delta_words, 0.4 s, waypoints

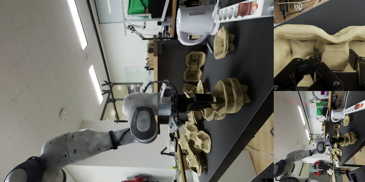R 615 228 -31, 2 100 -1, 97 -1 24, 56. Camera 298, 99 -11 -13, 11 99 0

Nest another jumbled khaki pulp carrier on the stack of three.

R right 3 down 22 near 8 tipaway 0 close 40
